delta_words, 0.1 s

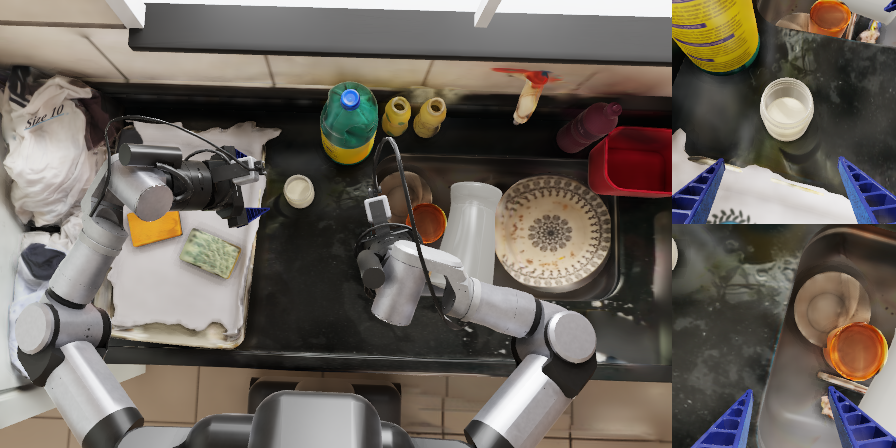R 91 1207 125, -7 91 41, 97 -4 25, 56. L -148 1164 215, 66 74 13, 19 0 -98, 86. Camera 1442, 0 99 12, 100 0 0

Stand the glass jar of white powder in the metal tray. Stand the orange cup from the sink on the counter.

R right 46 down 49 near 2 tipnear 2 cw 8 tipright 2 close 7 L right 19 down 25 away 3 cw 4 open 1
